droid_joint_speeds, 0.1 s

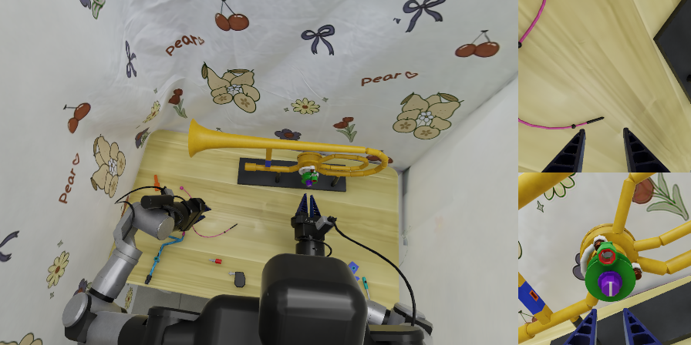R joints -21 -29 64 -101 71 65 39, 451 -88 176, 100 1 0, 1 -89 -46, 23. L joints -9 53 -8 -109 65 64 22, 392 246 113, 41 -36 -83, 62 -56 55, 33. Camera 20 56 1292, 41 2 -91, 7 -100 1

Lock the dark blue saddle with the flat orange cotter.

[0.00, 0.00, 0.00, 0.00, 0.00, 0.00, 0.00, 0.79, -0.15, 0.09, -0.11, 0.25, -0.13, -0.01, 0.32, 0.68]
